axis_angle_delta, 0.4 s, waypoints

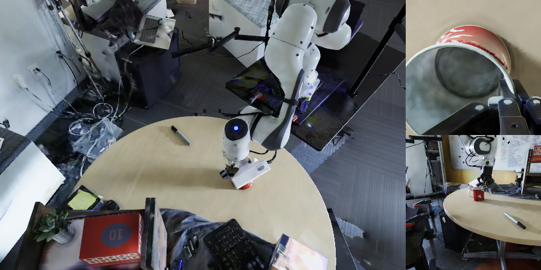R 601 111 77, -12 4 -99, 95 -29 -13, 5. Camera 1058 350 1048, -43 -40 -81, -69 72 2

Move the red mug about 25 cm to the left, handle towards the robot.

position: -0.2 -0.1 0.0; rotation: 0.18 0.20 0.96 0.9; gripper: 3.6
